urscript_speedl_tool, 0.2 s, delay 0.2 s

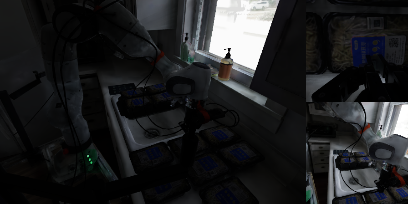R 176 556 593, -2 100 -2, -91 -2 -41, 16. Camera 673, 0 53 85, 100 0 0

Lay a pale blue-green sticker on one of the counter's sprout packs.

speedl(in_tool([0.002, 0.000, -0.001, 0.03, -0.02, -0.01]), a=5)
rq_move(254)
